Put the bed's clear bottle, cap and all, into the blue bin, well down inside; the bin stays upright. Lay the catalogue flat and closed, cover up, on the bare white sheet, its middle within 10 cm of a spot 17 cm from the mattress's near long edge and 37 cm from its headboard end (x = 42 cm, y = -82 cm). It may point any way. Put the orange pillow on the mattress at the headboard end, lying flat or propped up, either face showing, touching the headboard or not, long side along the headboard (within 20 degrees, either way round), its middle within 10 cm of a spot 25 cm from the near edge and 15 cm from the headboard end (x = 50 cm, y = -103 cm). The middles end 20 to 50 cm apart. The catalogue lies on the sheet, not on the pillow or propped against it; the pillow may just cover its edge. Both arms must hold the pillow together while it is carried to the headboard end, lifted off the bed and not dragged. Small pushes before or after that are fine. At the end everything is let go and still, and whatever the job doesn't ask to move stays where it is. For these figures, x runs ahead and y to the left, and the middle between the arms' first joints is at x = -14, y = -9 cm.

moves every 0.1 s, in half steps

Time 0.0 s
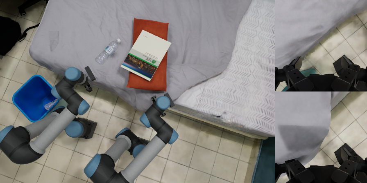C581 R532837273498600499546500411085 L414831315503600501550500413085

R500454500500500500478 L500452500
R500406500500500500478 L500402500
R500364500500500500460 L500376500
R498336499500500500460 L499364498
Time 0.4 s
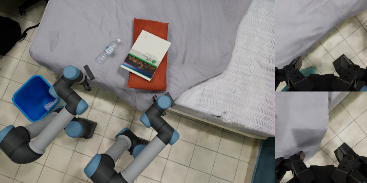C581 R532828273498600499546500411067 L414822315503600502550500413085

R493340504507492494464 L513382521508490491500
R486352508514486490472 L525400543515478481500
R477376515522476483485 L534422559523468472500
R471394521529470477489 L539436568530462466500
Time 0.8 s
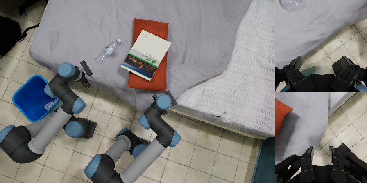C581 R531810274502600504551502414035 L417809319509599507556501417085

R466408525534464473500 L541444569532458461500
R464416527537462470500 L539448570534458461500
R463420530538460468500 L539452568531460464500
R463422530540458467500 L536454566528464467500
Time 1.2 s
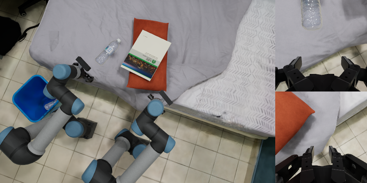C581 R528799278512597520564508423034 L422802327522595524570502428085

R461424530540458467500 L536454564518474476500
R461426530540458467500 L536456564512484484500
R461428530540458467500 L536458564506490492500
R461428530540458467500 L536456564503496497500
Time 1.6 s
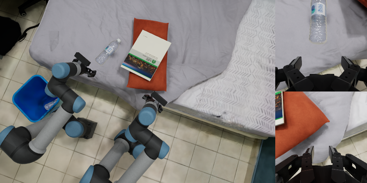C581 R523789281520590539577510437034 L426796335527591532576500434085

R461428530540458467500 L534456559
R459428531540458467500 L530456552
R459428531540458467500 L521456536
R459428531540458467500 L513456523
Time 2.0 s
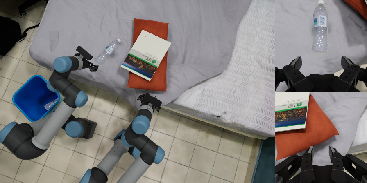C581 R519780285524578557588508453034 L430791341528590533576500435085

R459428531540458467500 L506456513
R461428530540458467500 L502456506
R471446523530468474500 L501468502
R479466514520480484500 L501480502
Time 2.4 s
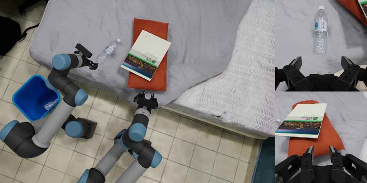C581 R514771289522565573595502469034 L431785343528590533576500435085

R490484507512488490500 L500490500
R495496504505494494500
hold
hold
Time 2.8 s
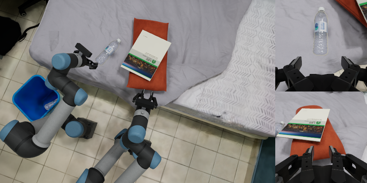C581 R513769290522561576596500473034 L431784343528590533576500435085

R500504500
hold
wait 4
L516524520
L549578561
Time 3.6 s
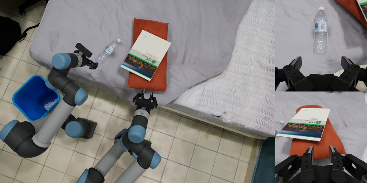C581 R513770290521561576596500473034 L431785343527591532576500435085

L578634596
L583650603
L566624581
L543586552
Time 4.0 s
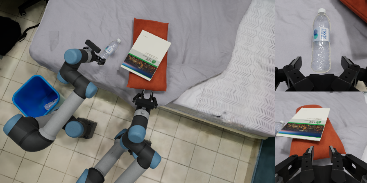C581 R514770290521562576596500473034 L440800354527591532576500435085

L523552529
L510528514
L504514505
hold
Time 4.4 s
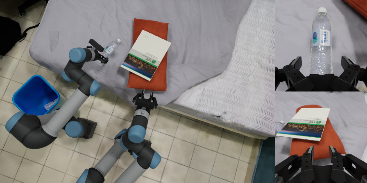C581 R513770290521562576596500473034 L443805357527591532576500435085

L496496495
L496492495
L496490495
L496490495
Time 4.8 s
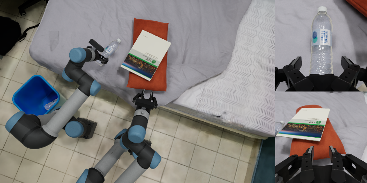C581 R513770290521562576596500473034 L442806357527591532576500435085

L497490497
L499492498
L500494500
L500496500
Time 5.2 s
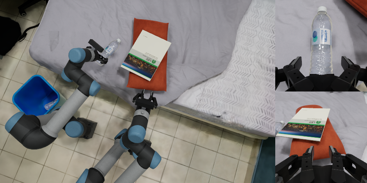C581 R513770290521562576596500473034 L442805357527591532576500435085

hold
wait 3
L503512503500502500500
L504524505
L504536507500504500500
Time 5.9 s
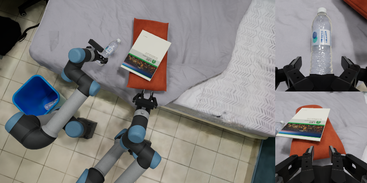C581 R513770290521562576596500473034 L442805357528590533576500434085

L504548507
L504548507
L502552506
L501554504
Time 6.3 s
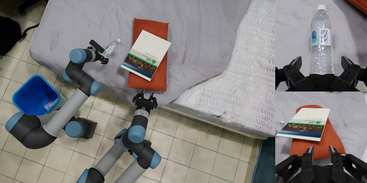C581 R513770290521562576596500473034 L443809358529590533575500434085

L501556502
L501558502
L501554502
L501552502
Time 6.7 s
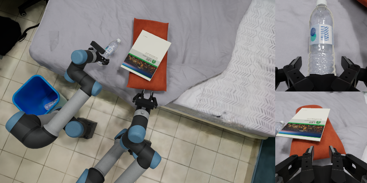C581 R513770290521562576596500473034 L443814358529590533575500434085

L500550500
L498540501496502501460
L498530499496502501460
L498522499498502501460
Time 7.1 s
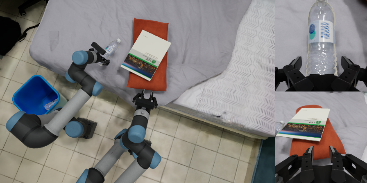C581 R513770290521562576596500473034 L443818358529590532574500433078

L498516499
L498514501499500502460
L498512501499500502460
L499512498499500502460
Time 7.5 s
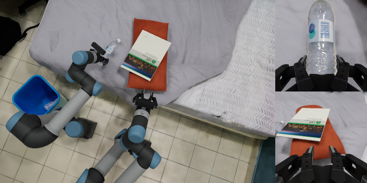C581 R513770290521562576596500473034 L443819358529590532574500433057

L499510498499500502460
L499510498
L498510499
L498510499
L498510499
L489470497
L480428496
L446400493
L415382488
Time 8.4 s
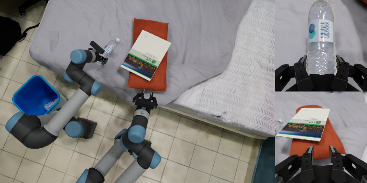C581 R513770290521562576596500473034 L441813358528591532574500433057

L424404489
L441432490
L465460494
L482478495
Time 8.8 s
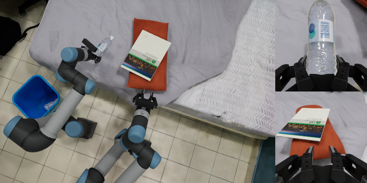C581 R513770290521562576596500473034 L433804357528591531574500433057

L491488498
L496494499
hold
hold
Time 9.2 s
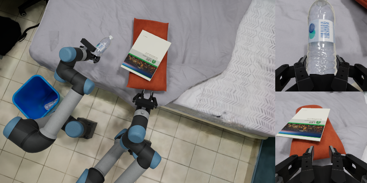C581 R513770290521562576596500473034 L432802357528591532574500433057

hold
L504502501
hold
hold
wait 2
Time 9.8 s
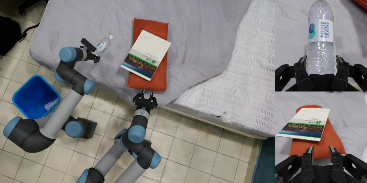C581 R513770290521562576596500473034 L432802357528591532574500433057

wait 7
L488502503498496499490
L463500515495486497490
L424496531491468497490
L372492548486448494490
L318486560481426491490
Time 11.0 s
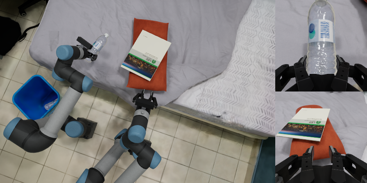C581 R513770290521562576596500473034 L424803360526591531581497442057

L265482565476408488490
L304484550480424489490
L268482542478410488490
L235480528476398484490
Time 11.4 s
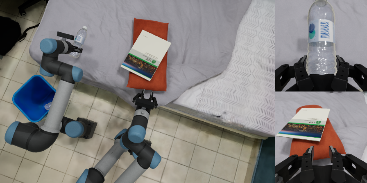C581 R513770290521562576596500473034 L398801367518593530596489474057

L282484519481416487490
L244482501479402485490
L214480478478392482490
L268484477481412485490
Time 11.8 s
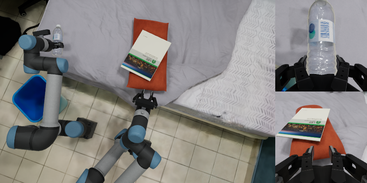C581 R513770290521562576596500473034 L368800368512595528597483515057

L238482453480400483490
L222482428480392481490
L279484436485414484490
L264484414484406482490
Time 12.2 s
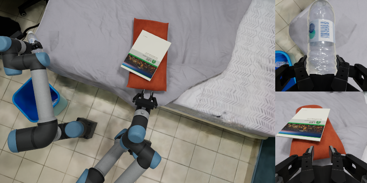C581 R513770290521562576596500473034 L337798361508597524582480554057

L267484396486404481490
L318486414489424484490
L320486401489424484490
L336488398490428486490
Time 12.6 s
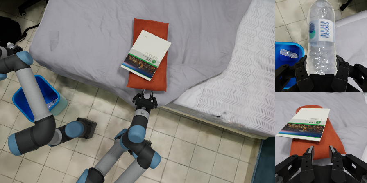C581 R513770290521562576596500473034 L313797350507597521557479580057

L352488402492434486490
L384490418493446490490
L420492442496464493490
L454492466499478496490
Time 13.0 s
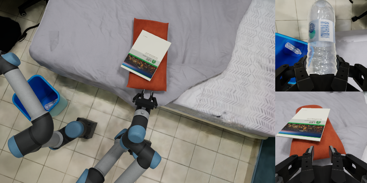C581 R513770290521562576596500473034 L298797340507598519536480591057

L476494482499488498490
L489494493
L495494497
L498494499
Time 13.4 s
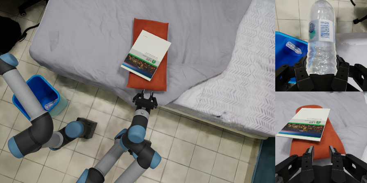C581 R513770290521562576596500473034 L296796339507598519532480592057

L498494501
hold
hold
hold
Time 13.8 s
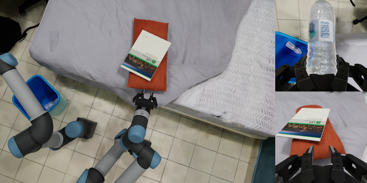C581 R513770290521562576596500473034 L296796339507598520532479592057

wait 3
L503508491498504501490
L511520467494514502490
L524540432486528502490
L540562390478544502490
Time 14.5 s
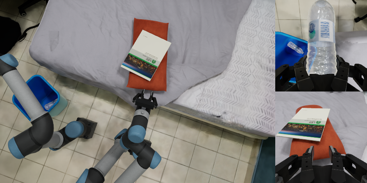C581 R513770290521562576596500473034 L297798336507598517537482591057

L555584348470562503490
L567602311463576501490
L578614283458588498490
L563590325466570498490
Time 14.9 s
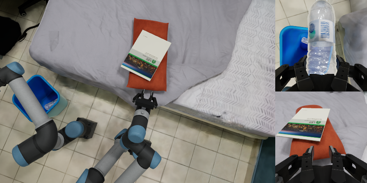C581 R513770290521562576596500473034 L304809316509600500561494579057

L566594316465574494490
L570594313463576488490
L573598303462580484490
L570596306463578482490
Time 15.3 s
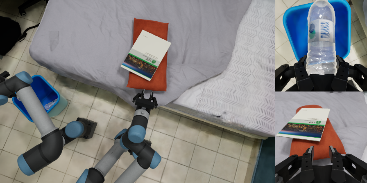C581 R513770290521562576596500473034 L312820294510598482583501556057

L562584327470568482490
L548564367476552484490
L532544411485534490490
L520526446489520493490
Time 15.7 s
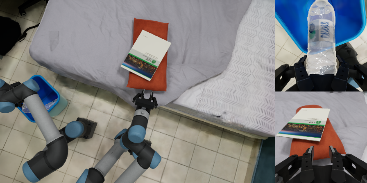C581 R513770290521562576596500473034 L318828277511595470594500535057

L510514470495512497490
L506508484498506499490
L503504491
L503504495
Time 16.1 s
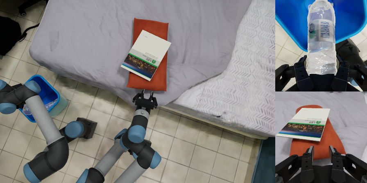C581 R513770290521562576596500473034 L319829274511594468595500532057

L503502495
hold
hold
hold
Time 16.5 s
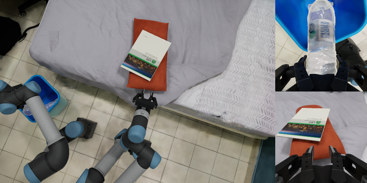C581 R513770290521562576596500473034 L319830274511594468595500532057

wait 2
L496508507
L491530517
L481564535
L472606552
L463648565
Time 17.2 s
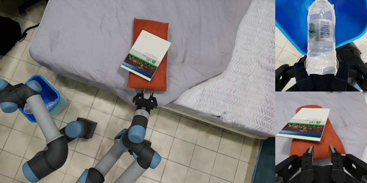C581 R513770290521562576596500473034 L317836277511594468595500532057

L460686570
L464718567
L471738557
L481750541
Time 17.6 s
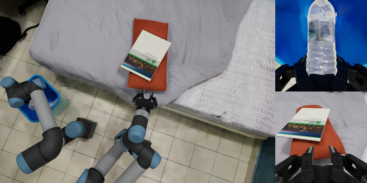C581 R513770290521562576596500473034 L313860285511594468595500532057

L492748523
L502738506
L510716491
L515688479
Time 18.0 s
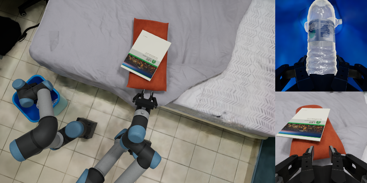C581 R513770290521562576596500473034 L312889287510594468595500532057

L518652476
L516610476
L512572484
L507542489
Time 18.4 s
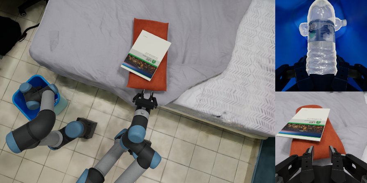C581 R513770290521562576596500473034 L314903285510594468595500532057

L505522494
L503512497
L502506499
L502504499
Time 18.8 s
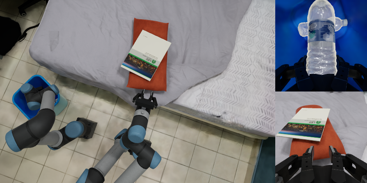C581 R513770290521562576596500473034 L314905284511594468595500532057

hold
hold
L501512502
L500522500
L500534500
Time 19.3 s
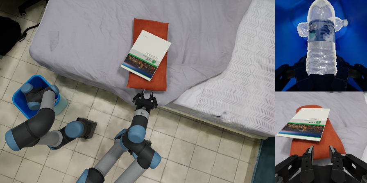C581 R513770290521562576596500473034 L314907284511594468595500532057

L500540500
L500546500
L500548500
L498536501
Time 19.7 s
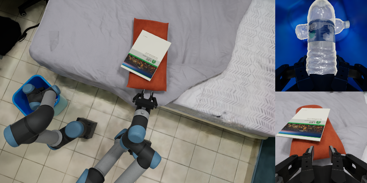C581 R513770290521562576596500473034 L314912284511594468595500532057

L498534501
L498532501
L500524500500500500528
L500516500500500500528
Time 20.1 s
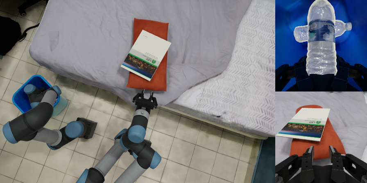C581 R513770290521562576596500473034 L314916284511594468595500532057

L500508500500500500528
L500504500500500500528
L500500500500500500522
L500500500500500500507
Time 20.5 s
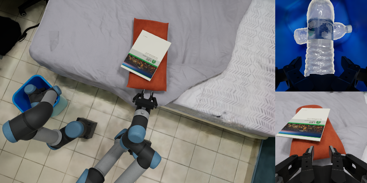C581 R513770290521562576596500473034 L314917284511594468595500532085

hold
hold
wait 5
L500452500
L498404501
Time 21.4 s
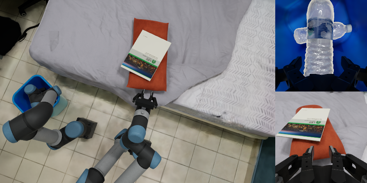C581 R513770290521562576596500473034 L315916284511594467595500532084

L498358501
L497326503
L499358502
L499350502
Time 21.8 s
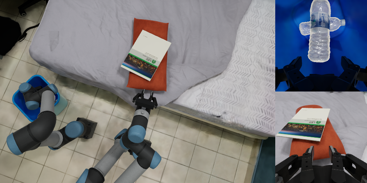C581 R513770290521562576596500473034 L315899284511594467595500532084

L498342501
L499326502
L497358503
L499350502
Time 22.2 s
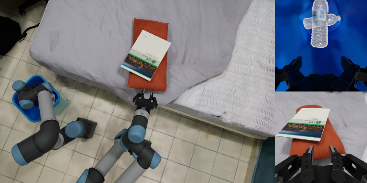C581 R513770290521562576596500473034 L315881284511594467595500532084

L507346502505500503500
L516332504507500502500
L540324509516498506500
L536362508514498504500
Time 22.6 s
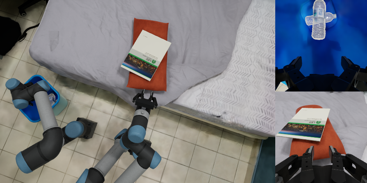C581 R513770290521562576596500473034 L317862284511595469595500532084

L553362511521498506500
L567360514525498507500
L580348516530498510500
L566378512525498507500
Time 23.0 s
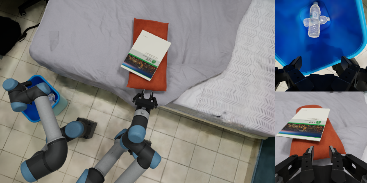C581 R513770290521562576596500473034 L324846286508597478594500533084

L572372512528498509500
L577366513528498509500
L586350514532498509500
L568378511525498507500
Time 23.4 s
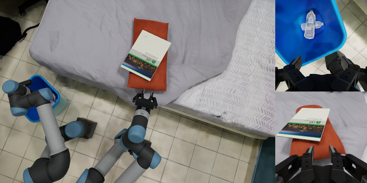C581 R513770290521562576596500473034 L333831288505599489594499534084

L572370512527498507500
L576364511528498509500
L586350514532498509500
L568378511525498507500
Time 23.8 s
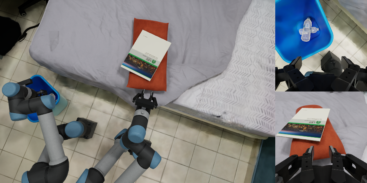C581 R513770290521562576596500473034 L342815289501600500594499534084

L548412507518498505500
L528448502511500503500
L513472500506500500500
L506484500
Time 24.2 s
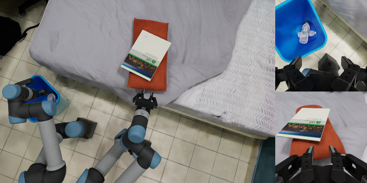C581 R513770290521562576596500473034 L347807290500600505594498534084

L502490499
L500494500
hold
hold
